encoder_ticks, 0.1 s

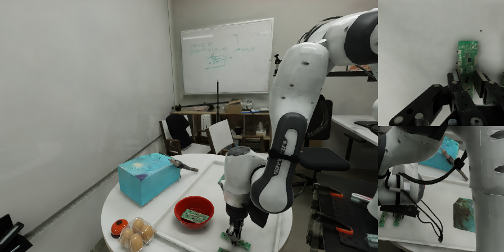R joints 35 39 -5 -130 18 169 17, 447 223 18, 0 0 -100, 5 100 0, 25. Camera 302 740 590, 50 -82 -27, -86 -51 -5
2443,2496,1987,567,2255,3975,2237,25

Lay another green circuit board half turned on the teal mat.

2460,2471,1971,553,2251,3961,2244,0
